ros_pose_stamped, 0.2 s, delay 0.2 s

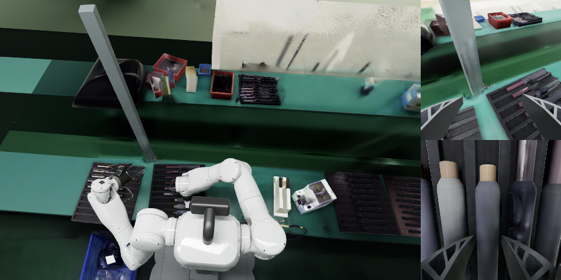R 275 121 33, 0 0 -100, 100 9 0, 34. L 363 412 235, 76 -31 -57, -37 -93 1, 90. Camera -154 2 1423, 52 2 -85, 7 -100 2
right_pose: {position: {x: 0.2754, y: 0.1211, z: 0.0327}, orientation: {x: 0.676, y: 0.737, z: 0.000, w: 0.003}}
right_gripper: {position: 0.0343}
left_pose: {position: {x: 0.3632, y: 0.4120, z: 0.2352}, orientation: {x: 0.870, y: -0.165, z: 0.455, w: 0.094}}
left_gripper: {position: 0.0897}

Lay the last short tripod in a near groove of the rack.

right_pose: {position: {x: 0.2741, y: 0.0992, z: 0.0816}, orientation: {x: 0.676, y: 0.737, z: 0.001, w: -0.001}}
right_gripper: {position: 0.0622}
left_gripper: {position: 0.0898}
